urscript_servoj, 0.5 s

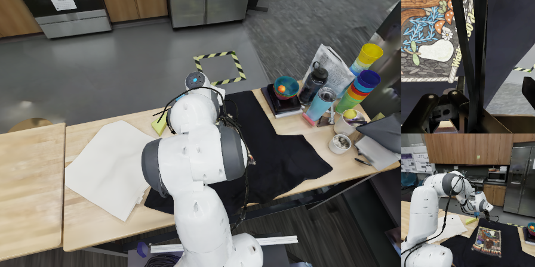R joints 17 24 -22 -120 -5 163 69, 662 -77 142, 32 -20 -93, 88 42 21, 72. Camera 3 42 1092, 48 -6 -88, -12 -99 0
servoj([0.2946, 0.4159, -0.3899, -2.1001, -0.0946, 2.8448, 1.2081])
rq_move(47)

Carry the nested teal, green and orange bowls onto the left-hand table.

servoj([-0.1462, 0.3913, -0.1971, -2.0068, 0.2547, 2.8010, 0.8784])
rq_move(129)
